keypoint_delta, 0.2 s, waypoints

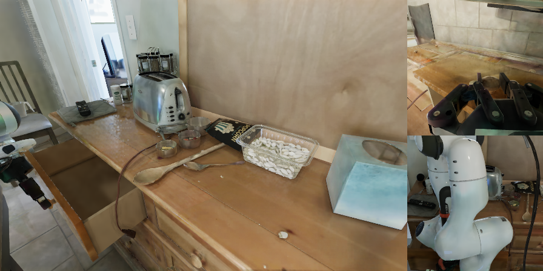R -498 481 434, 54 79 -28, -60 60 52, 36. Camera 339, -1 48 88, 100 1 0

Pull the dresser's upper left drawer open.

R473500463470525511513482473
